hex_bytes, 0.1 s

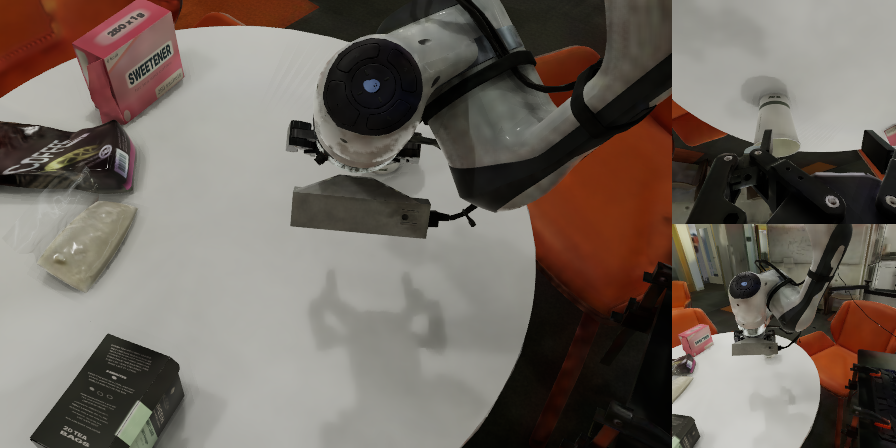R 19 595 578, -2 81 59, -100 -7 7, 88. Camera 755, 0 79 62, 100 0 0

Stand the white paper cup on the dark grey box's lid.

7A37B483F80F7CA7D2000
